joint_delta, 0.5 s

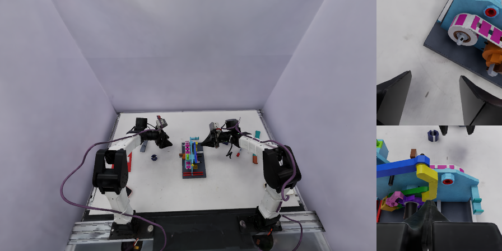R joints 13 111 71 -5 -73 -42, 379 -56 149, -1 98 -20, 100 1 -2, 0. L joints -5 114 78 -16 58 33, 434 141 115, 26 -87 -43, -90 -38 23, 65. Camera -55 41 878, 62 -2 -79, -4 -100 0

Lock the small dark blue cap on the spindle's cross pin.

L533468647244286116494
